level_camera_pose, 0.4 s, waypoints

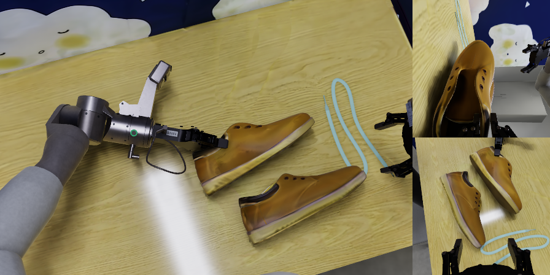R 307 842 244, -61 79 -2, -3 0 100, 70. L 31 967 286, 98 11 -14, 10 -99 -7, 16. Camera 1051, 0 95 30, 100 0 0
R577711311439579498497500600070 L508742321598511486510401493016

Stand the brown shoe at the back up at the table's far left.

L508739321598512486511401493000
